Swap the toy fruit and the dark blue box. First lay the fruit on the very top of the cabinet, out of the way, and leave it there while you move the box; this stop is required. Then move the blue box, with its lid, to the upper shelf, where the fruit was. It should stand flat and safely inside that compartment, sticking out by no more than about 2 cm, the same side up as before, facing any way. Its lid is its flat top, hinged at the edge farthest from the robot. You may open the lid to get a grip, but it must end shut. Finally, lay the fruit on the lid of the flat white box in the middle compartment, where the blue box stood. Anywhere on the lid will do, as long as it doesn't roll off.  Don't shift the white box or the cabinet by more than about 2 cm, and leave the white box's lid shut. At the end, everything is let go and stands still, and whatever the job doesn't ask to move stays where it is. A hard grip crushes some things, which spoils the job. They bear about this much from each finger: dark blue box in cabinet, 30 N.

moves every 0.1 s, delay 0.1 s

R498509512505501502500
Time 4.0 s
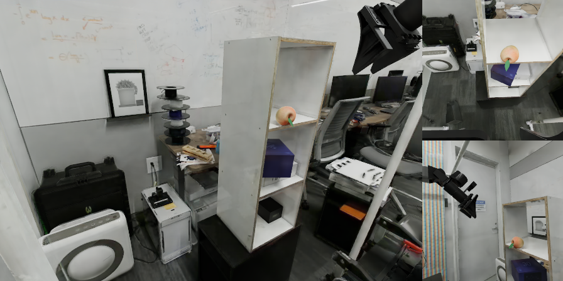C522 R584505378465567566588500547074

R496518524509501505500
R495529533512502506500
R498527526509502504500
R495523530511501505500
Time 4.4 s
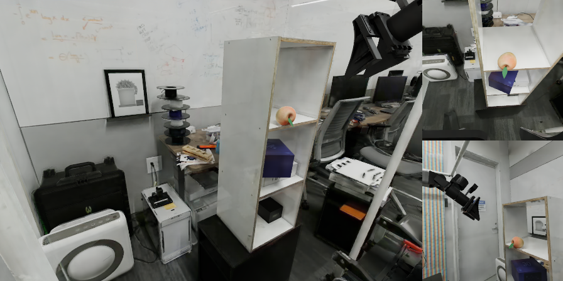C522 R584510383464560571589500545074

R493521536515501506500
R493529541516501507500
R493536542516501507500
R492535543516500507500
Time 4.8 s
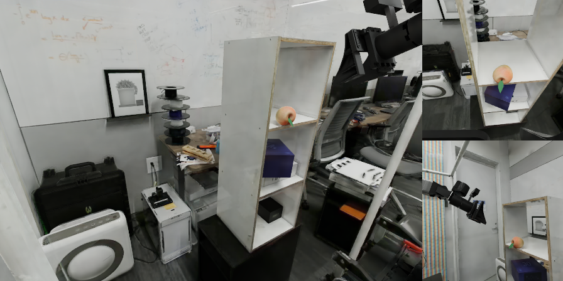C522 R583516393463547580591500542074

R492529542518500507500
R492527539517500507500
R493529536516500506500
R494533533514500506500
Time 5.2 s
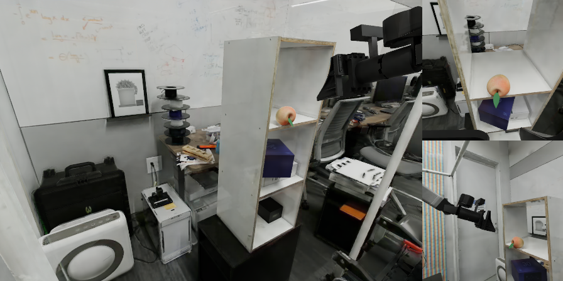C522 R581526405463533587592500540074

R497527523510500504500
R496526522509500503500
R495525524510500504500
R494532527509500504500
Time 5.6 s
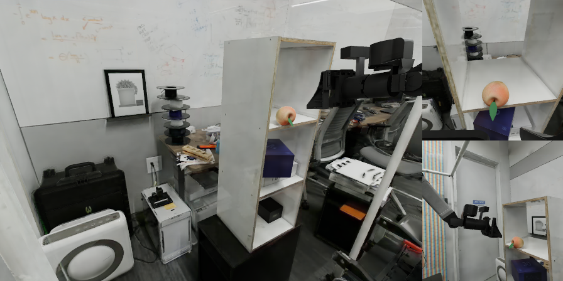C522 R580534414463522590592500538074

R497530521506500502500
R495518521506500502500
R493505522508500503500
R492505523507500503500
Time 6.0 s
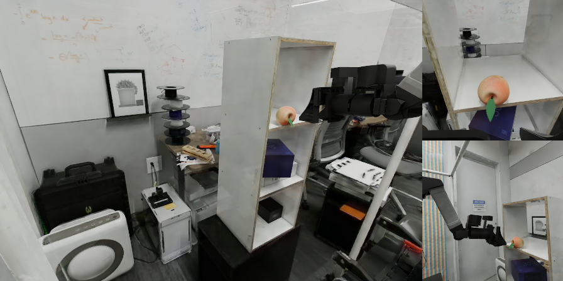C522 R578543420463517591593500537074

R495514517503500501500
R497519511
R498519509499500500500
R499518507
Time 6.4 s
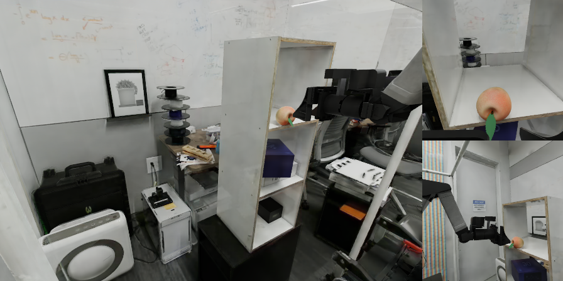C522 R576543426463511592593500537074

R499519507
R500520506499500499500
R500521506
R500520504
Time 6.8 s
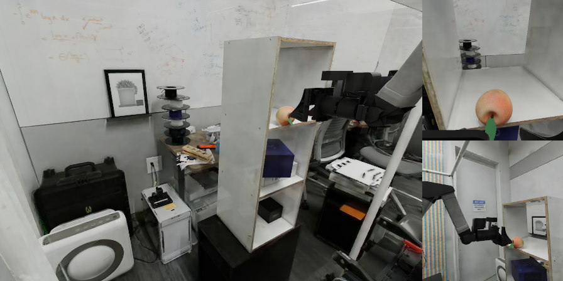C522 R575544429463509592593500537074

R501518502
R502516501
R502516500
R502517500497500499500
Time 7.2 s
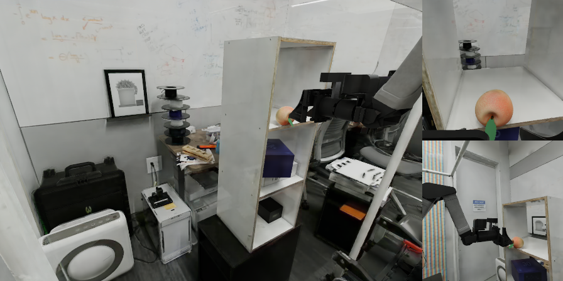C522 R574545430463508592593500537074

R502518499497500499500
R503516499497500499500
R502510499
R502503499
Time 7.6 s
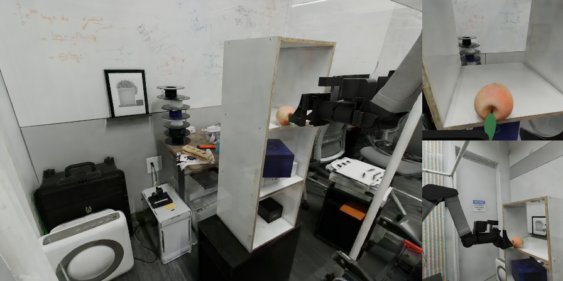C522 R575549430463510592593500537074

hold
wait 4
R500502499
hold
hold
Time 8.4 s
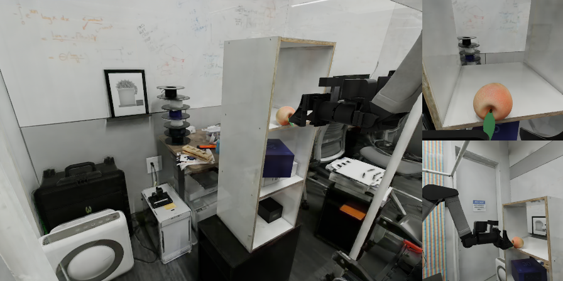C522 R575549430463510592593500537074

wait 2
R496506509498500499500
R492510518
R492509518
R492507520497500499500
R492505518496500498500
R493505517496500498500
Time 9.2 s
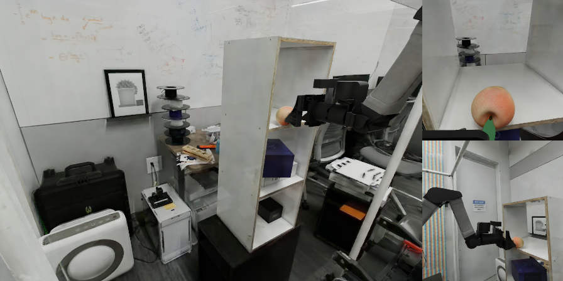C522 R573550435463509592593500537074

R494508515496500498500
R495511512495500498500
R495513511495500498500
R496511508495500498500
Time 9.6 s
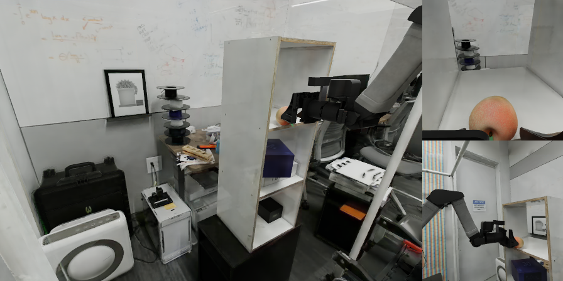C522 R571549440463508592593500537074

R496507508496500498500
R496505509497500499500
R496503510
R496504509
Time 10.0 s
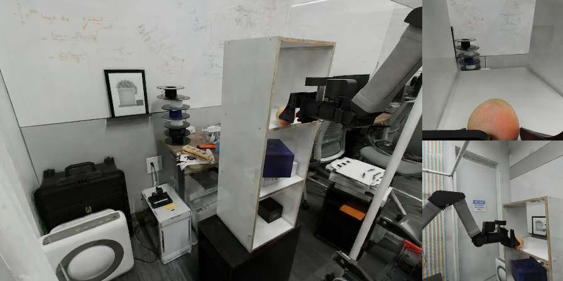C522 R570549442463508592593500537074

R497506506497500498500
R498507504497500498500
R499508503496500498500
R499508503496500498500
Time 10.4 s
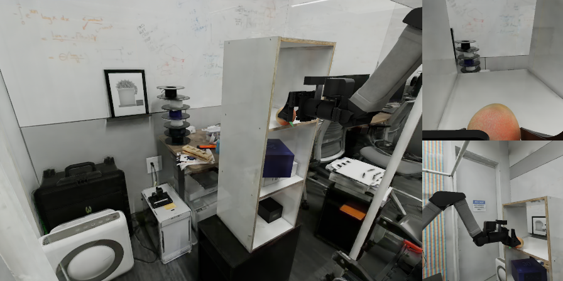C522 R569549443463507592593500537074

R499506503497500499500
R499506503497500499500
R499506502497500499500
R500506500
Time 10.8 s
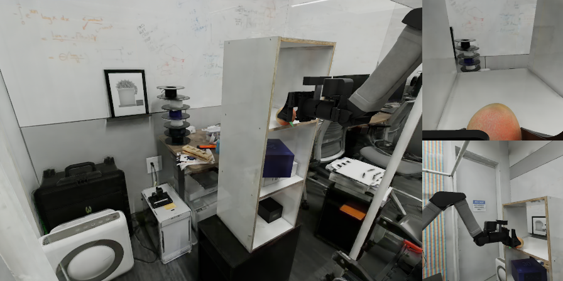C522 R569549444463509592593500538074

R500504500
hold
hold
hold
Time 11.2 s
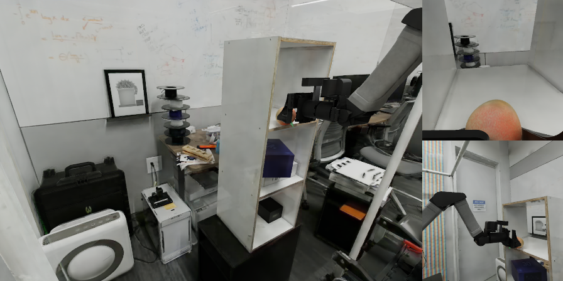C522 R569551444463511592593500538074

R500498500
R500498500
R500498500
R500498500
R500498500
hold
R500498500
R500498500501500500495
R500498500501500500495
R500498500501500500492
R500498500501500500492
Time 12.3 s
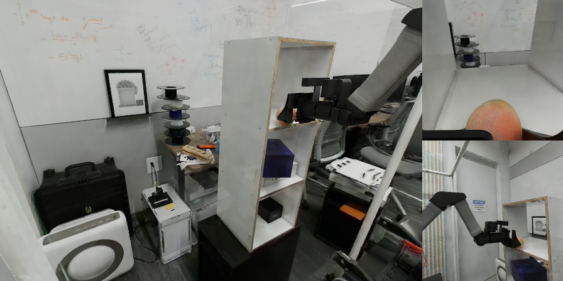C522 R569551444463511592593500538071

R500498500501500500492
R500498500501501500492
R500498500501501500495
R500498500501500500495
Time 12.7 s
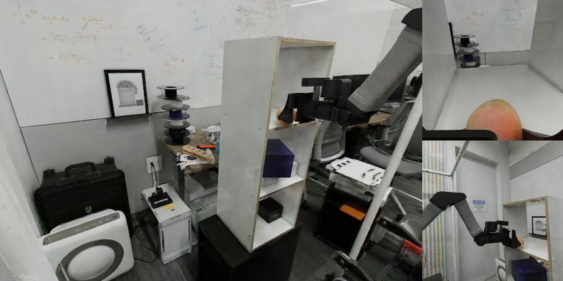C522 R569551444463511592593500538068

R503487494499500500506
R507475488498500499500
R513469477
R519463468
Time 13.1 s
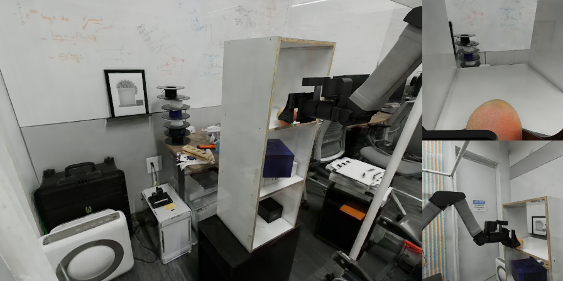C522 R570550442463513592593500538068

R522463465
R516475475
R515472474496499499500
R516464469495499498500
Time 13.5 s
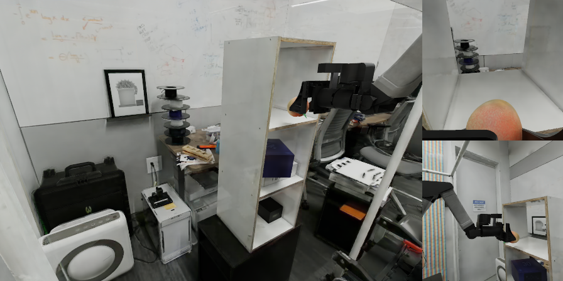C522 R575539434464511592593500537068

R516448469494499498500
R512434476496499499500
R507432485496499499500
R504437490495499498500
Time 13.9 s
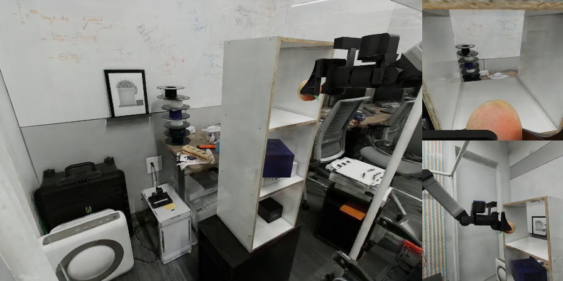C522 R579521428464511593593501537068

R502438492494499498500
R503438490494499497500
R504436489494499498500
R504433488495499498500
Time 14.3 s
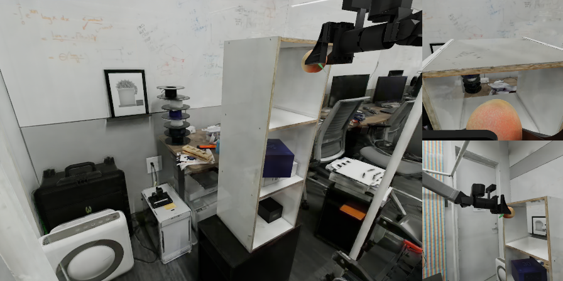C522 R579499429463510593593501537068

R502433492496499498500
R500433495496499498500
R494452505496499498500
R487476516495499498500
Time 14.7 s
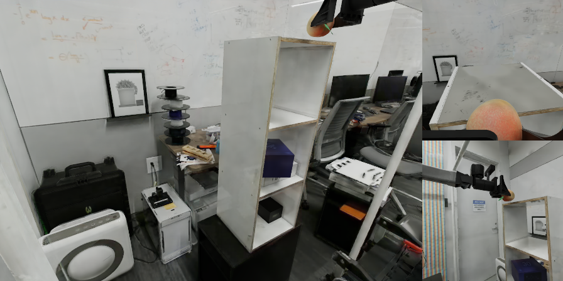C522 R578471430463505593593500537068

R483507524491499496500
R479530530488499495500
R478531531490499496500
R479520526494499498500
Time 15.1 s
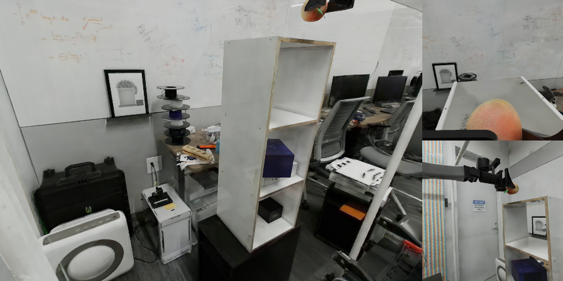C522 R575465440463505593593500537068

R479512521
R481507516499500499500
R483506514
R485508512
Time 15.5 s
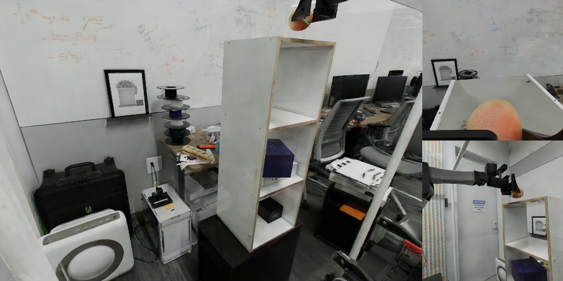C522 R569470449462507592592500538068

R491508507
R494511504497501499500
R496512501497501499500
R495512502
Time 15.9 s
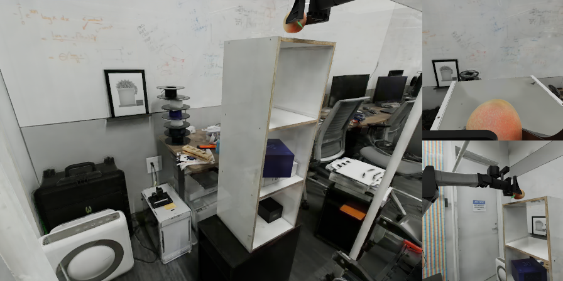C522 R567471452461506592592500539068

R495514502
R494516503
R494516504
R494516504
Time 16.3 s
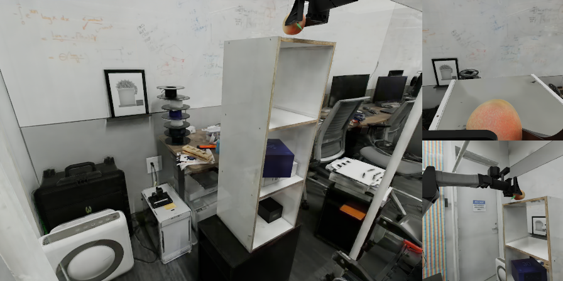C522 R566472453461507592592501539068

R494515503
R494513502
R495511501
R495510501
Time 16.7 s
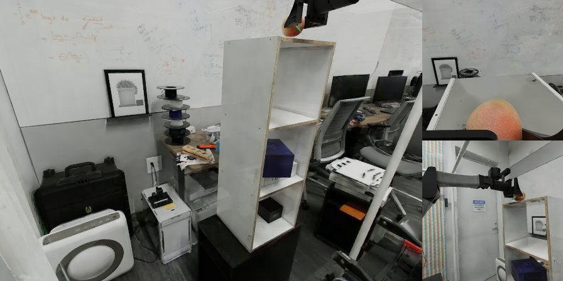C522 R566474453461508592592501539068

R495511501
R495511501
R496510501
R498507501
R500503501
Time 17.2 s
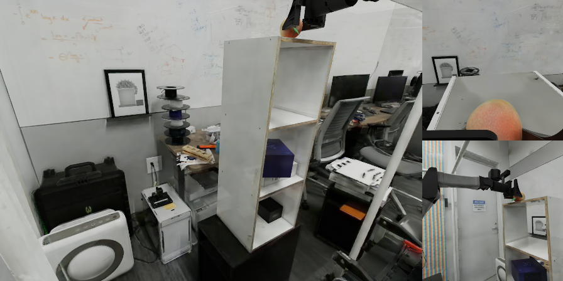C522 R565476453461509592592500539068

R502499501
hold
hold
hold
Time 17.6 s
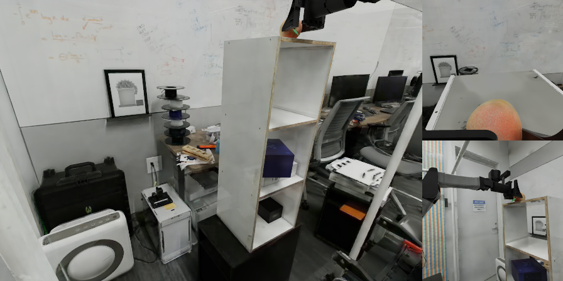C522 R565476453462509592592500538068

hold
R500499500500500500514
R500499500500500500507
R500499500500500500505
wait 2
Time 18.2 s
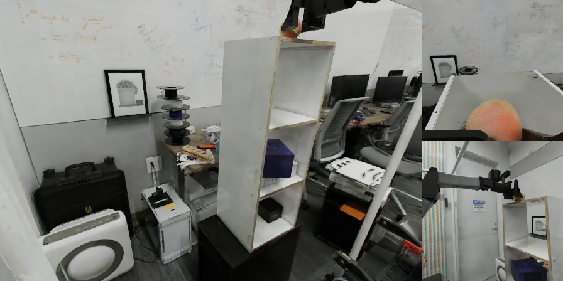C522 R565476453462509592592500538075

hold
R504492490502499500500
R508486480505499500500
R514483467507497497500
R518469455512495496500
R521456448516493494500
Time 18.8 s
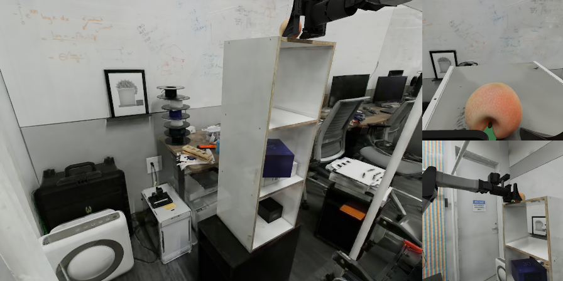C522 R566482450462511592592499538075

R521465450519491491500
R519477455522488489500
R515486466520488490500
R516496473520488488500
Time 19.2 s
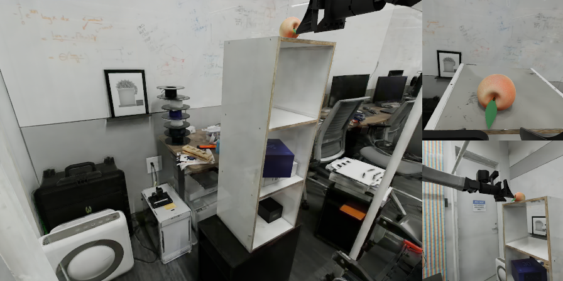C522 R572480435457505590589487543075

R516500475521487487500
R512495476519488489500
R512495478521487488500
R512495481524486487500
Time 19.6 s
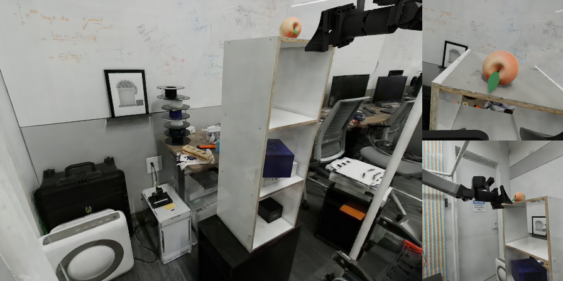C522 R577490431450503587583473549075

R510492482522488489500
R510498486522488488500
R508501489523487487500
R506500490520488489500
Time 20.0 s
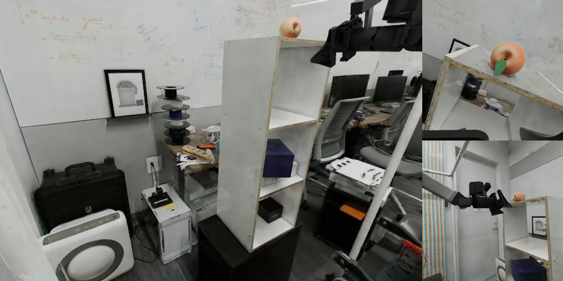C522 R582496428443498582575458551075

R507511494519488487500
R506521498519487486500
R505523498516488487500
R506529499515488486500
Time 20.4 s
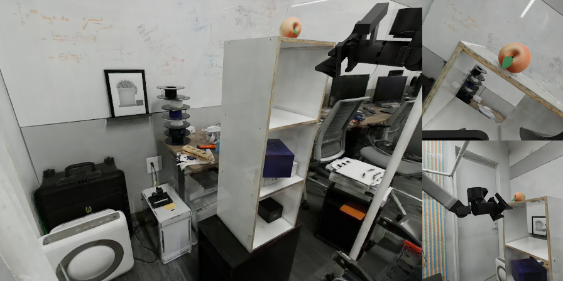C522 R585502428436493577566443549075

R506526499517487485500
R505519498517488487500
R506525498517488486500
R506527498517487485500
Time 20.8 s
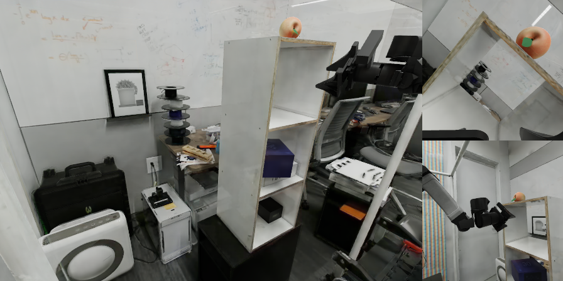C522 R589514431430494571554431548075

R505523498517487486500
R507527499516487486500
R507525500518487486500
R505520500517488487500
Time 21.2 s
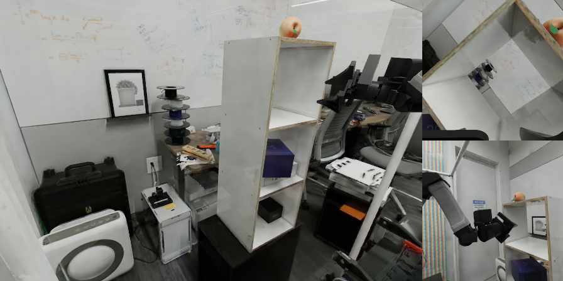C522 R592527432423497564541421545075

R505519502517487487500
R505517504517487487500
R506518505517487487500
R508525504516487487500
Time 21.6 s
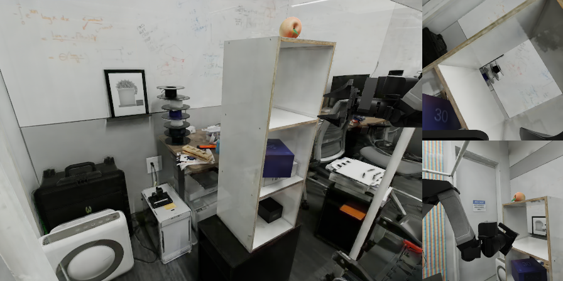C522 R595539434418500557528413541075

R508529504516486486500
R507526503515487487500
R507529503514487487500
R508533502513486487500
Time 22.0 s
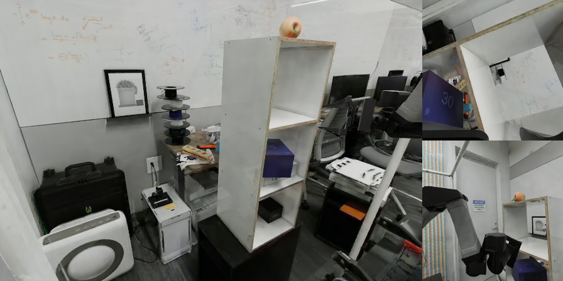C522 R598549436414504550514406531075

R507532501511487489500
R508537502509488489500
R507539503508488490500
R506535505507489491500
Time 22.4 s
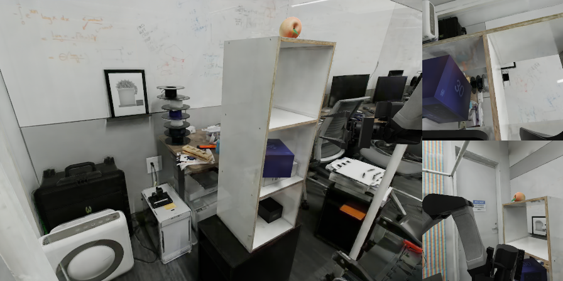C522 R601559439411509544500402521075

R503537508500490494500
R500538510494492497500
R498539513490493499500
R493539514491494500500
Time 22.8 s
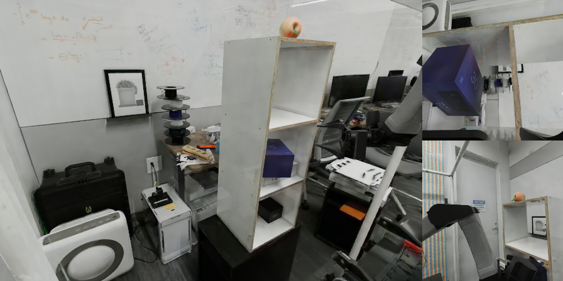C522 R603571445409515539491402517075

R488537516492494500500
R485534516495495501500
R486523510496495501500
R484517509497496500500
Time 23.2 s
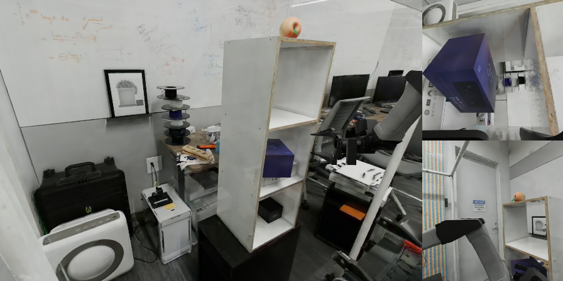C522 R602582452409518537489403521075

R486513509498496500500
R489511512
R491512510500498500500
R492513506
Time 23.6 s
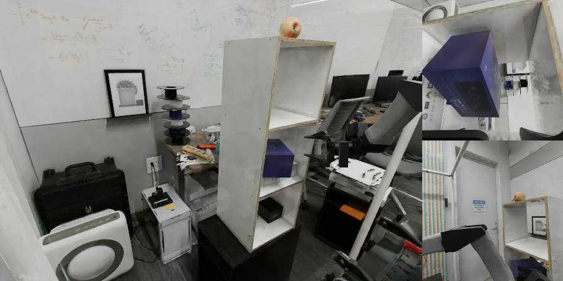C522 R599586456408518534489403519075

R493511504
R493508505498499499500
R494506507
R494506508499499499500
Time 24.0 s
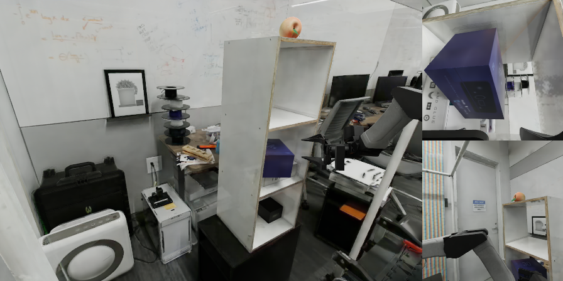C522 R597590458407518534488402519075

R494508506
R495509502
R496508499497499500500
R497505499
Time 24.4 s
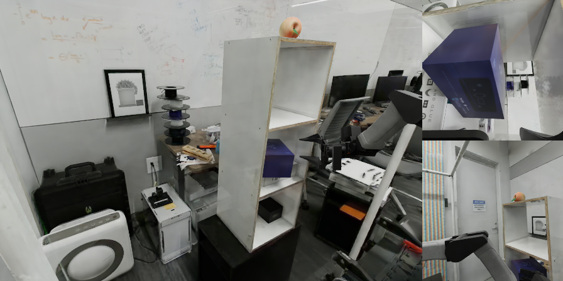C522 R596591460407518534488402517075

R498502500
R498501500
R497501500
R497501499
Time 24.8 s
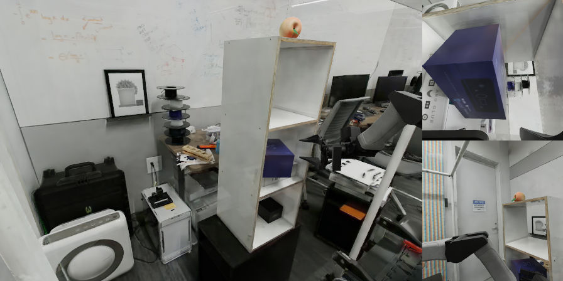C522 R596591460407518533488402518075

R498502499
R498502498
hold
hold
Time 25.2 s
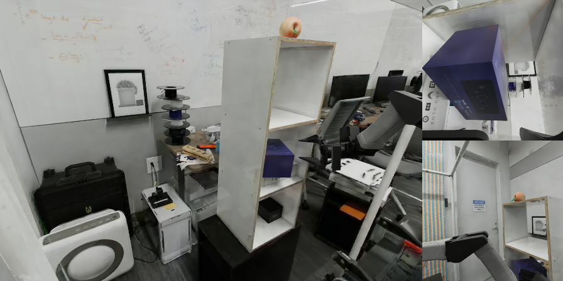C522 R595592460407518533488403520075

hold
hold
R493495500503499499460
R485491501506499498460
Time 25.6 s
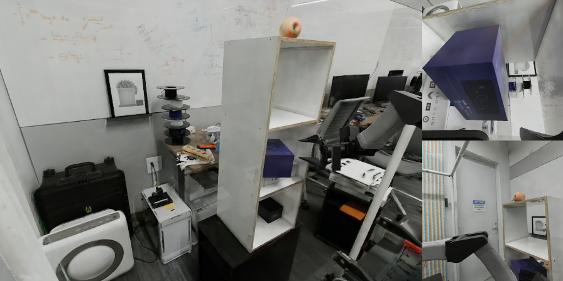C522 R595592460407518533487403519068

R479489500507498498471
R476487500508498498493
R477487501510499498509
R480488503511500498500
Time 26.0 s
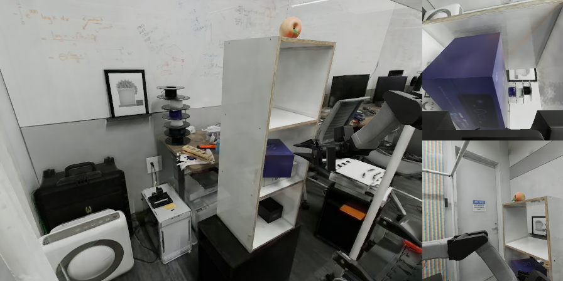C522 R588592458406519529486402517033

R484488504511501498500
R487489503510501498500
R490490502508502498500
R492491501506502498500
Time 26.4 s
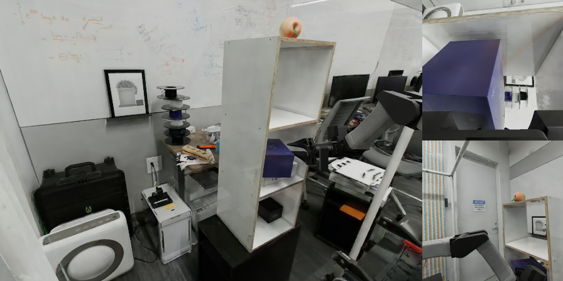C522 R582590458406519529484402510031

R494489501505502499500
R493484502505501499500
R493479503505500499500
R492476502505500500500
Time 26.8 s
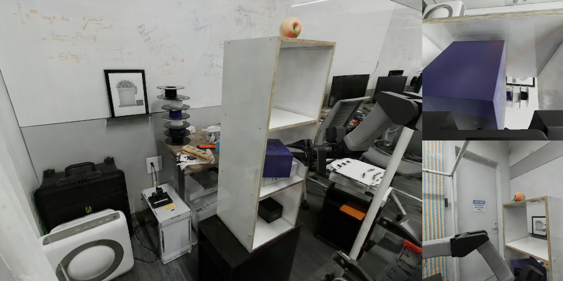C522 R581591458407520530482402510031

R491472503505500500500
R491468503505500500500
R491462506506500500500
R492458508507500500500
